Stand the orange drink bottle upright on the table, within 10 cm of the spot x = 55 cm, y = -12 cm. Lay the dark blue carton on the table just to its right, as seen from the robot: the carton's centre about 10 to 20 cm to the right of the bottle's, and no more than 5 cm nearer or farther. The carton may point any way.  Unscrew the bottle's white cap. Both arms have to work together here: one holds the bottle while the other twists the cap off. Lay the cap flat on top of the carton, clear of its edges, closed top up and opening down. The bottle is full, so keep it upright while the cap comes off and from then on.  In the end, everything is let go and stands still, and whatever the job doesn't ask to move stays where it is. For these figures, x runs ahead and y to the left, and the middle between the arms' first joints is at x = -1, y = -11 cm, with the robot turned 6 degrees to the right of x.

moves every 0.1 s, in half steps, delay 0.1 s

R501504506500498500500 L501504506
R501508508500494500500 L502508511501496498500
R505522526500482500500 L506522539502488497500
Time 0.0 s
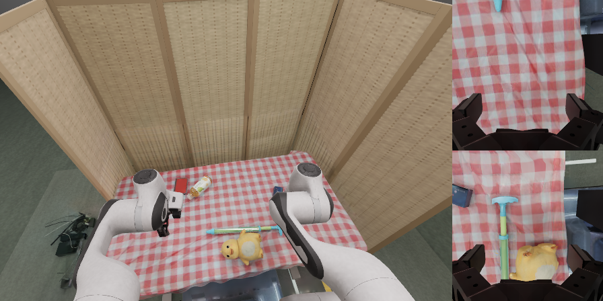C547 R557706347501600501507501400085e564622228 L431706340500600500504500400085e439621222

R508536546500472500500 L509538562502482494500
R510540547498474499500 L510542560500482493500
R512548554496470499500 L512550571499480492500
R513550560496466499500 L515554581500476490500
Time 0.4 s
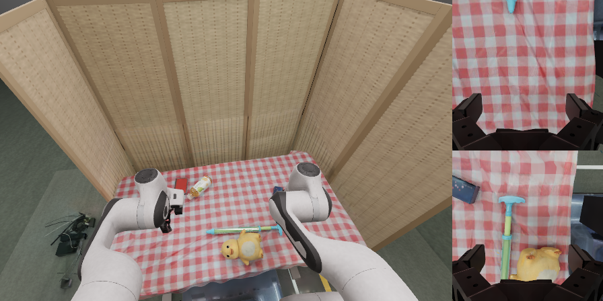C547 R558709351501600503517503401085e564620232 L432709346501600503510503401085e439619228

R514548565496464499500 L514552585500474490500
R515550571496462499500 L515556591500474490500
R514552575496460499500 L515558594500474490500
R513552572496460499500 L516556592500474490500
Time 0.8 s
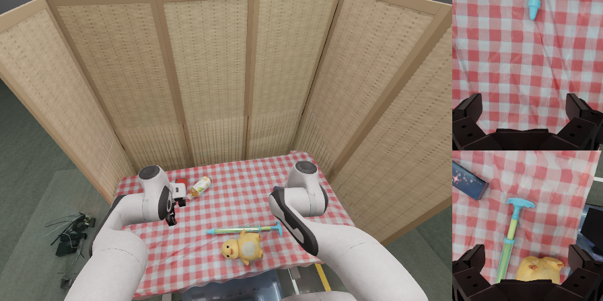C547 R560716358500600503533502406085e565617242 L433716357505600505521504402085e438616240

R514554575496460499500 L518558593500474490500
R514554575497460498500 L517558595501472488500
R515552574497462498500 L516558592501474488500
R514554575497460498500 L518560593501474488500
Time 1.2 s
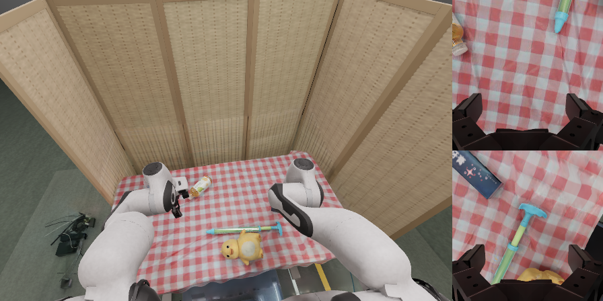C547 R561722366500600502550502414085e565614255 L435723369509599508533505406085e437614254

R515554576497460498500 L518560596500474490500
R517554575498462499500 L518558593500474490500
R515554576498462499500 L521560596500474490500
R515556576497460500500 L520562597501472488500
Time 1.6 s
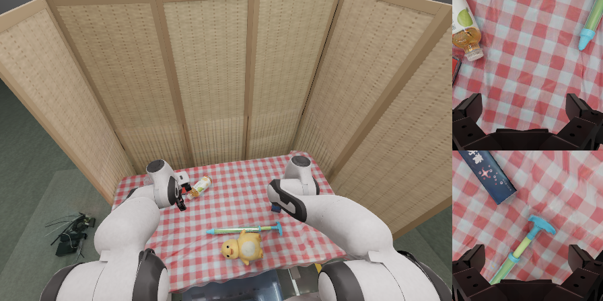C547 R563729375500600502565501424085e565614267 L436730381512599511544505410085e437614268

R512554574497462500500 L521560596501474488500
R510556577497462500500 L521562596503474490500
R510558577497462500500 L521562598503474490500
R508556576497462500500 L521560596503474490500
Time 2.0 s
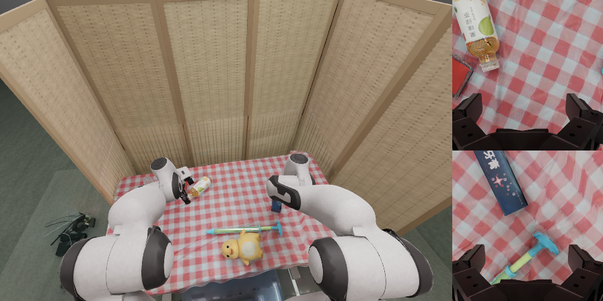C547 R565735383501600501579500438085e563615279 L438737392515598515555504416085e436617282

R510558577497462500500 L521562596503474490500
R510556577499462502500 L519562594503474490500
R512554574499464502500 L519558592503474490500
R510544560499474502500 L516548572502480491500
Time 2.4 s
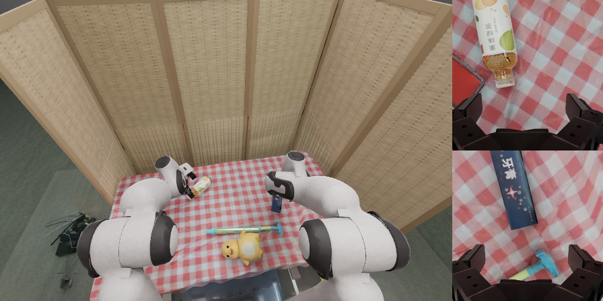C547 R566742392500600500589500454085e562618290 L439744404517597518564503424085e436622293

R512538554499478502500 L515542564502482491500
R512532547500480500500 L514536555500484493500
R512528544502482501500 L513530552502486494500
R511526538502484501500 L512528547502488494500
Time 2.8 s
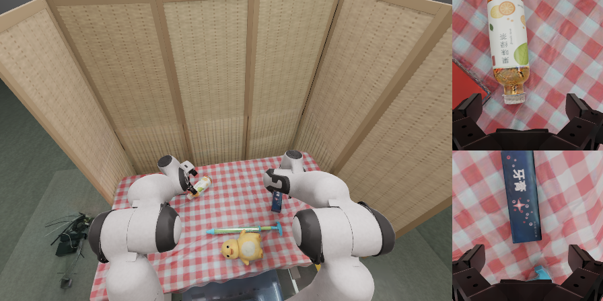C547 R567747398501600500593499464085e561621298 L440749412518596520570502429085e436626301

R509526534500488503500 L514526541502488494500
R509524532499490502500 L514526535502490494500
R507522530500490503500 L512524531501490496500
R504518525500492503500 L511520526501492496500
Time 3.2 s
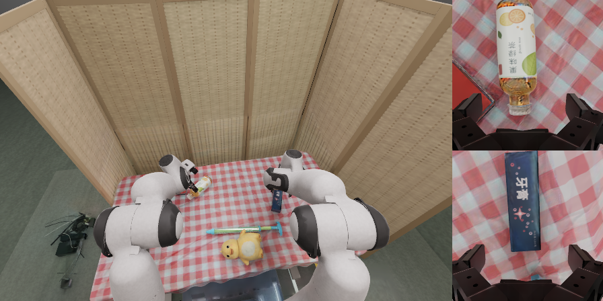C547 R568749401501600500595499470085e561622301 L441751416519596522573501432085e436629305

R502516524500492503500 L509518524502492497500
R502516524500492503500 L511518526502492497500
R502516524500494503500 L510518523502492497500
R502516521 L511516518501494496500
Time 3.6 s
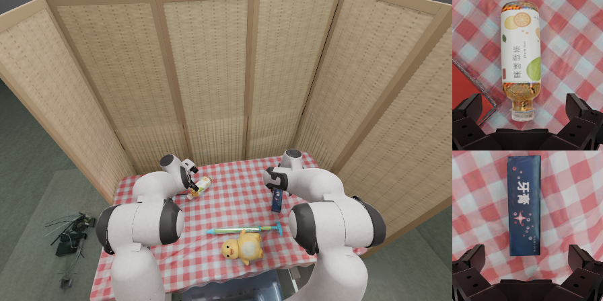C547 R568750402501600500596499473085e560623303 L441752418519596523574501433085e436630307

R501514518 L511516516
R501512516 L508514513
R499510514 L509512512
R502508511 L507510510
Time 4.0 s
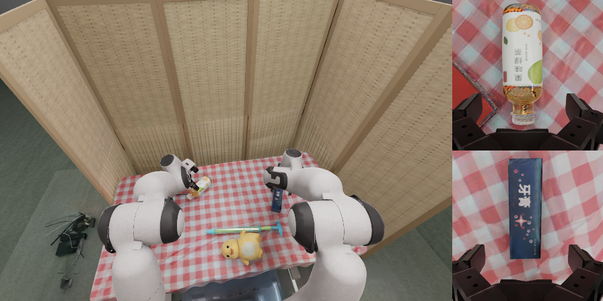C547 R568751403500600500597500474085e560624304 L441753419519595523575501434085e436631308

R501506508 L508510509
R501504506 L507510508
L505508506
L502504504
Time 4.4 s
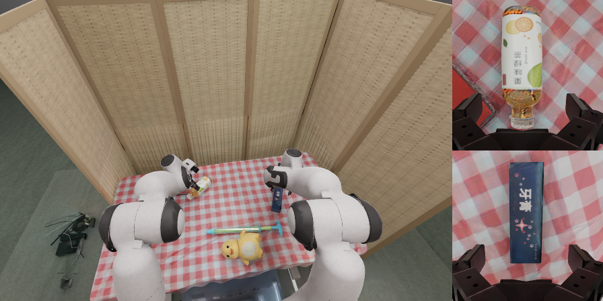C547 R569752405500600500597500475085e561625306 L442754420520595523576500435085e436632309

hold
hold
hold
hold
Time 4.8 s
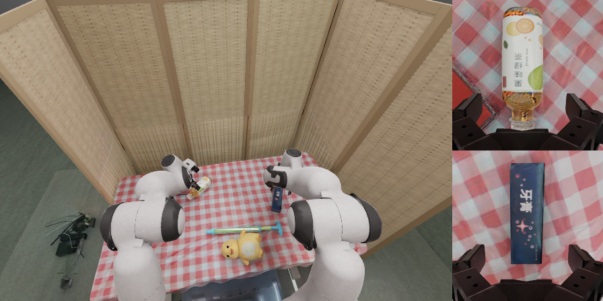C547 R569752405500600500597500475085e561625306 L443755421520595523576500435085e436633310

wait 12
R502510501 L503508502
R502522504 L508518509
R503550512 L517542520
R504578521 L526568535
R508600526 L534586545
R506592525 L530580547
R505586526 L527578548
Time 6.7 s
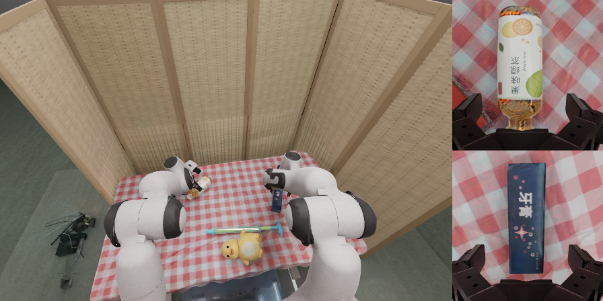C547 R569759406500600500597500474085e560628310 L445761422520595523576500435085e436636313

R502574527 L522570544
R501564526 L518562539
R502556524 L516556535
R500550523 L516548532
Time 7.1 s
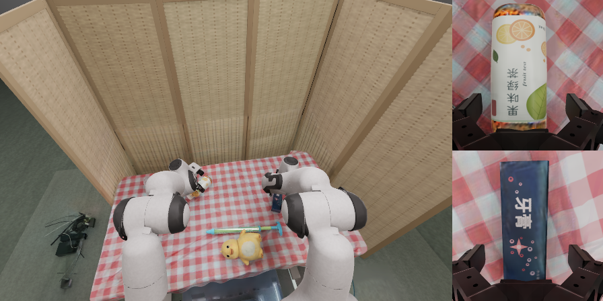C547 R570769407500600500597500474085e560633316 L448769426520595523576499435085e437642319

R502544521 L514540528
R500538520 L512536527
R500536517 L512534524
R499534514 L512532524
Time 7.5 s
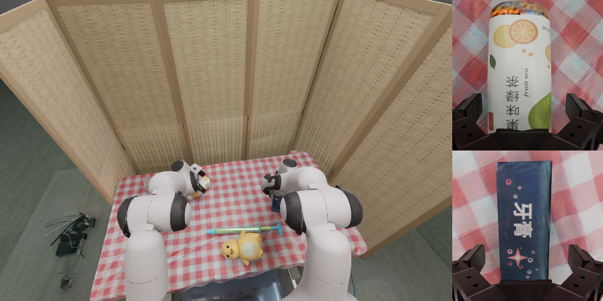C547 R570773408500600500597500474085e560635319 L449774428520595523576499435085e437645322

R499532514 L512532521
R499528514 L510528520
R499526514 L511526518
R499522514 L510522517
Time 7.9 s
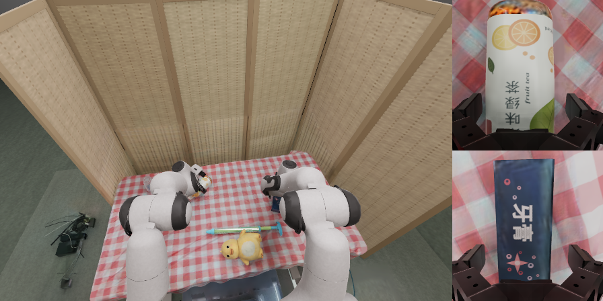C547 R570776408500600500597500474085e560637321 L449776429520595523576499435085e438647323

R499518514 L508518516
R499516514 L508516516
R499516514 L508514513
R500514513 L506514512
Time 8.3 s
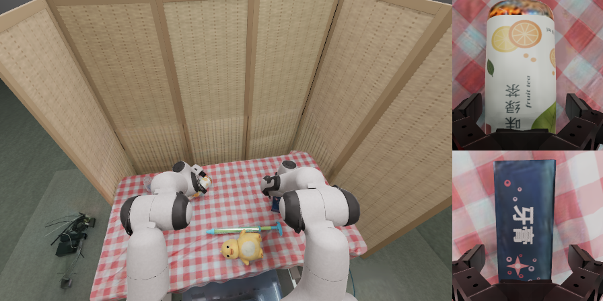C547 R570777408500600500597500474085e560637322 L450777429520595523576499435085e438648324

R501512508 L504510508
R501506506500500500460 L501506506500500500460
R499502502500500500460 L498502503499500502460
R498498499500500500460 L497498500499500502460
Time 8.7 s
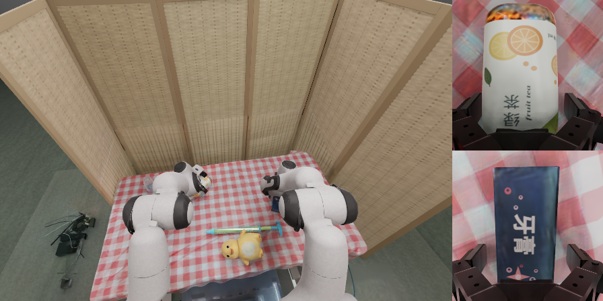C547 R570779410500600500597500475078e561639323 L451779431521595523576499435077e438650325

R498496499500500500460 L497496498499500502460
R500496497500500500460 L498496496499500502460
R500496497500500500460 L499498494499502502460
R501498496500500500460 L499498494499502502460
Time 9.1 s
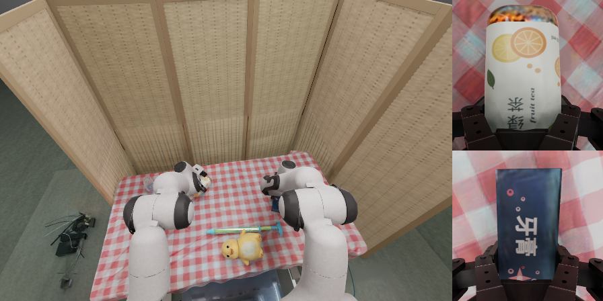C547 R570779410500600500597500475047e561639323 L451779431520595524576500435052e439650326

R501498496500500500460 L499498494500502500460
R501498496500500500460 L499498494500502500460
R501498496500500500460 L499498494
R501498496 L499498494
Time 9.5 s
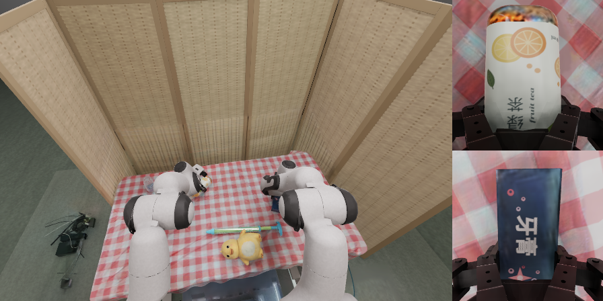C547 R570779410500600500597500475045e561639323 L451779431520595524576500435052e439650326

R501498496 L498498493
R501498496 L498498493
R501498496 L499498494
R501498496 L499498494
R501498496 L498498493
R501498496 L499498494
R501498496 L499498494
R500498497 L500498497
hold
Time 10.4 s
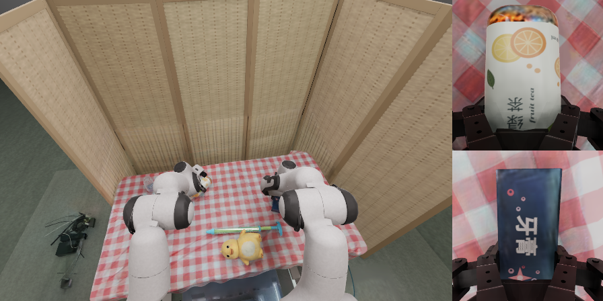C547 R570779410500600500597500475045e561639323 L450779431520595523576500434052e439650325

hold
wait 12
R500492500 L500492503
R500486500 L500486503
R493456500498502499490 L500460503
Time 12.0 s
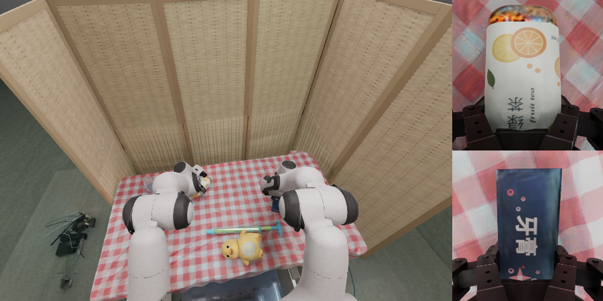C547 R570778410499600500597501475045e561638322 L450779430520595523575500434052e438649325

R485430496498506499490 L500434503
R449416492498516499490 L500404500496494499490
R416412485497526498490 L501382496490490497490
R398438479497532498490 L501384488484486495490
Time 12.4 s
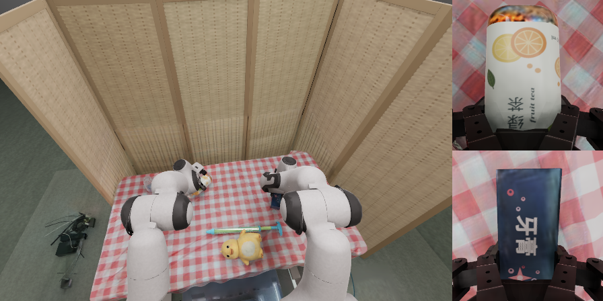C547 R566770411498600501596502472045e560635319 L451773431521595523576499435052e438647323

R394464475495534496490 L504396485481482496490
R404488475496534495490 L506410485479478494490
R441502479495526494490 L504440491482482497490
R448506483495526494490 L508458493482482497490
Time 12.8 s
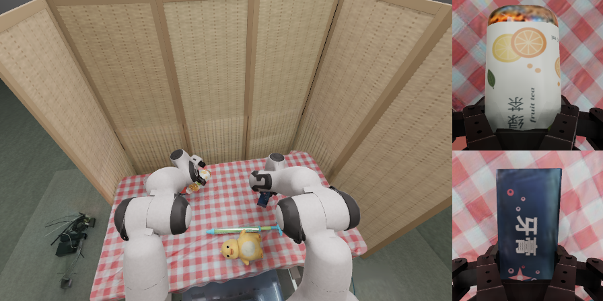C547 R548763410497600502591503458045e554631314 L452758429523596517580491441052e439640318

R445504486496530495490 L510468493481480496490
R433502490496532495490 L513472492479478494490
R446502492496526495490 L511474498482484497490
R440510493496526495490 L511476498482482497490
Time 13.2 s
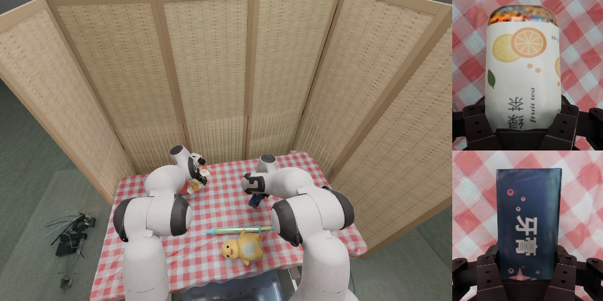C547 R538763408497600501585503447045e551631313 L453755427525596510584484449052e439639316

R436516495498528493490 L514480498481480496490
R428524496498532493490 L515484496478478493490
R447524500498524493490 L512488501484484495490
R452544504498520493490 L516490502480480493490
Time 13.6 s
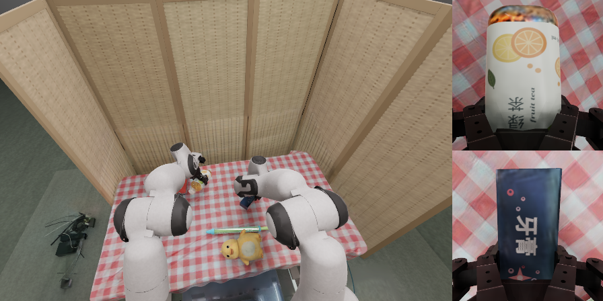C547 R527764405497600500578502438045e547631313 L455754424527596503588477458052e440639316

R459564512499520494490 L521492498474474491490
R475560516499518494490 L520494503479478492490
R484570521501512496490 L524496505476474489490
R493576522502510497490 L528496503472470487490
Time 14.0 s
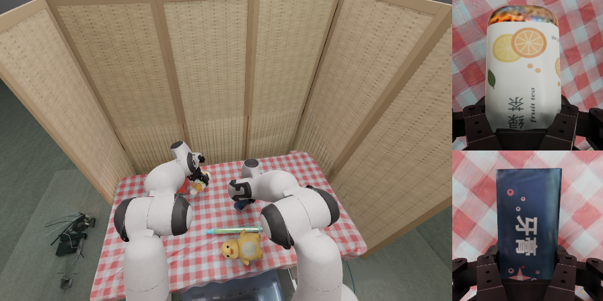C547 R521769403498600499574500433045e543634314 L457753421529596496591471469052e440639317

R496566522502508497490 L533496500469466484490
R497556520502506497490 L536496499466464485490
R494540521501506498490 L536494499465464484490
R493524520503506500490 L536494499463462482490
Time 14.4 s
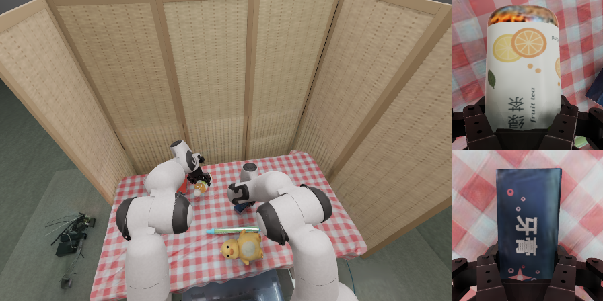C547 R521777404500600499573499432045e542638318 L460753418535593486592463488052e439641319

R493516520503506500531 L534494501464462481490
R491514518503506500531 L533494500464462481490
R492514517503506500531 L534492498464464481490
R494514515503506500524 L535492496463464482490
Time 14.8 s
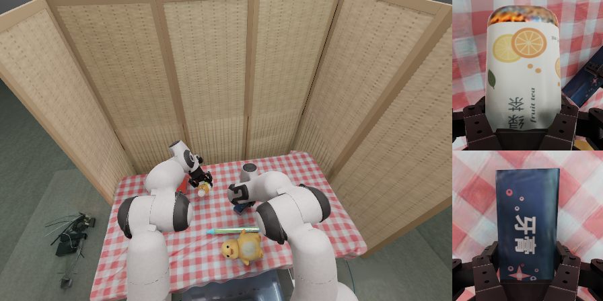C547 R521777404500600499573500432056e541638319 L464753415545587478589457511052e439644321

R494512511501504498516 L538490496463464482490
R497508508500504500507 L540490497463464482490
R498474506 L540488497464464481490
R500442503 L540488497464464481490
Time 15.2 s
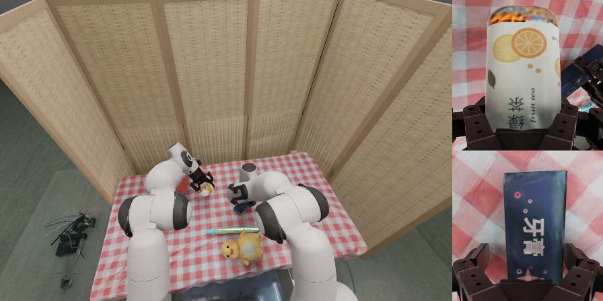C547 R520778406500600500572500430076e541639319 L467753412554579472583455534052e437647323

R503440500 L532488501473472482490
R504420491 L530488503476476485490
R508406486 L529486502476478485490
R509392484 L532484501476476485490
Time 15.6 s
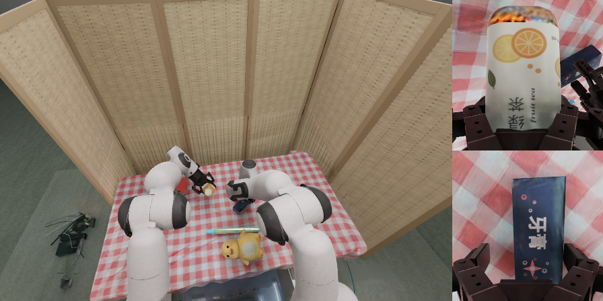C547 R518771408498600502571503430076e542637317 L470754410562573470575457550052e436648324

R513412482496502495500 L528484503481482486490
R516410482495508494500 L527486500481480486490
R517410480495514494500 L527486498478480486490
R518404479495518494500 L529486494476476485490
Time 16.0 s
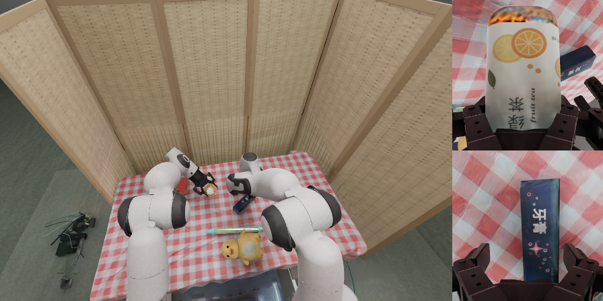C547 R518759409497600502569503428076e544631312 L472753409567568470569459560052e435649325

R517422480495514494500 L525486496481482486490
R517416480496518495500 L526486495479480484490
R517412480495524494500 L528484493476478485490
R517402480495530494500 L530484493475476484490
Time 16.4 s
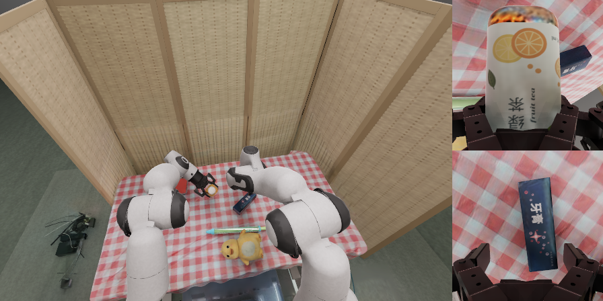C547 R518747408497600502562503421076e546627307 L474753407572563470562463569052e435649325

R519420482495522494500 L525484496481482486490
R509418482496524495500 L525484496481482486490
R501418478495526494500 L526484495479480484490
R492410477495530494500 L528482493476476485490
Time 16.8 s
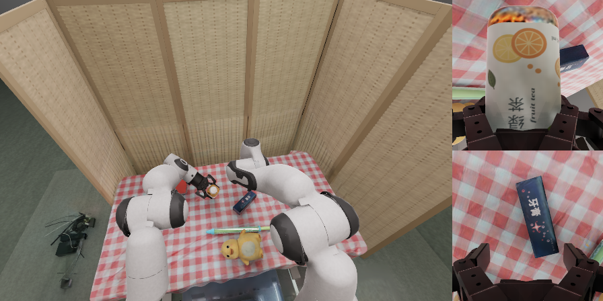C547 R517735408497600502551503414076e548624302 L477754406576558471554467577052e434649325

R496424479496524492500 L524482495481480486490
R478434479496524492500 L524482495481480486490
R464444475496526492500 L525480494479478484490
R446448475495530494500 L528478493476476485490
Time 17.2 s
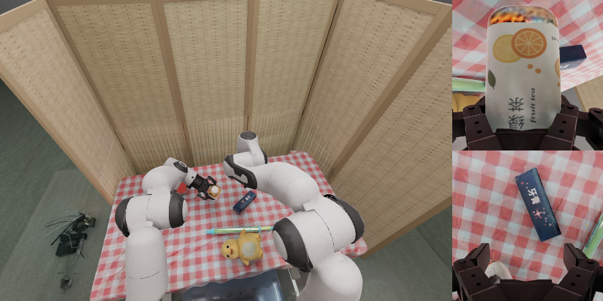C547 R512725407497600502538503408076e548622298 L479754404580553473546472584052e433649325

R457458478495524494500 L524478495481480486490
R450470477496526492500 L525478494481480486490
R444482478496528492500 L525480494479478484490
R432490477496532492500 L526482492476474485490
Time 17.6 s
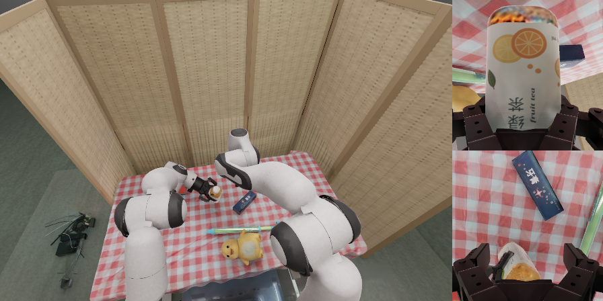C547 R502719405497600501525502403076e546622297 L481755403585547475538479590052e433649325

R450494483496524492500 L521482496481480486490
R452498487496524492500 L521484496481480488490
R460500490496526492500 L518486499481478488490
R462500491496526492500 L520488500481478488490
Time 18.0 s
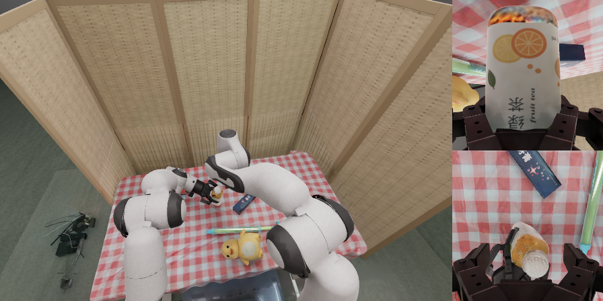C547 R490718402497600501512502401076e543623297 L483756400588542478530486594052e432649325

R463500492496522492500 L517490500484480488490
R472500494496518492500 L515488504487482490490
R481498496496522492500 L514492505486482489490
R488498496496526492500 L514494508486480489490
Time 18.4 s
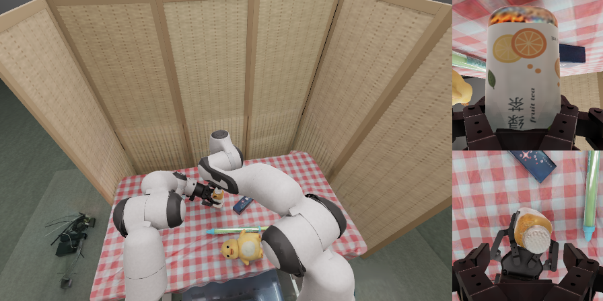C547 R483719401497600501500501400076e540624298 L485757399591538481523492597052e432649325

R492498497496528492500 L514496508486480489490
R495498496498524493500 L513496510487482490490
R502498497498526493500 L512500511489484492490
R510498497498528493500 L509502514490486493490
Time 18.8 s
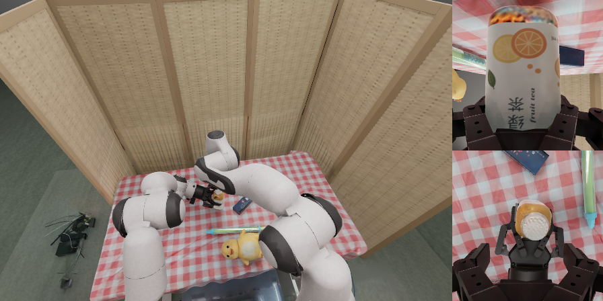C547 R480719401497600501487501401076e539625299 L485758398593535485517497599052e432649325

R514496498498528493500 L508502516493488492490
R516496499498522493500 L508500516496490492490
R516496499498516493500 L508498516496492492490
R516496499498510493500 L507496518498492493490
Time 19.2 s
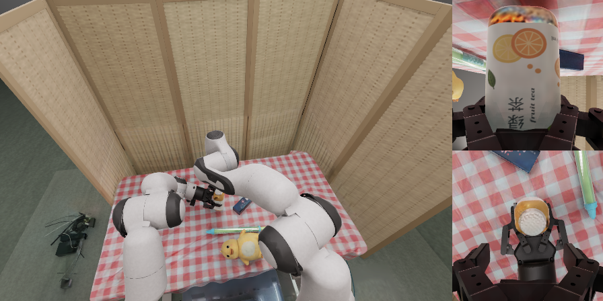C547 R479719401497600501475500403076e538625299 L485760398593534487514500599052e431650325

R516498499498506493500 L508494519498494493490
R517498498498502493500 L508492519498494493490
R517498498498502493500 L508490519498494493490
R514498498498500493500 L508490519498494493490
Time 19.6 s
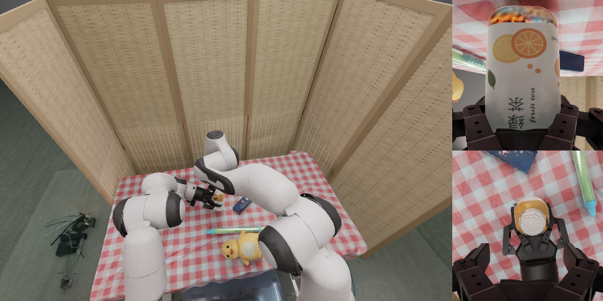C547 R479719401497600501472500404076e538625299 L486760397593534487514500599052e431650325

R510498500 L508490519498494493490
R504498501 L507492518499494494490
L503494512
L501496508
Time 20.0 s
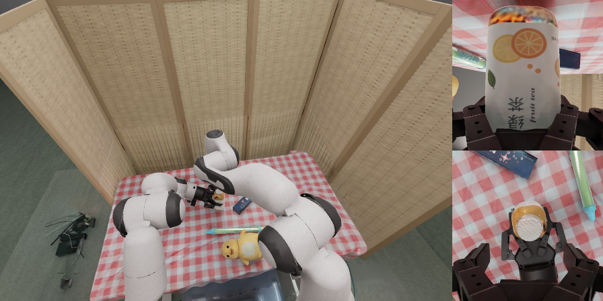C547 R481718401500600500472500404076e538625299 L486759399594532489512500599052e431650325

L499498504
hold
hold
hold
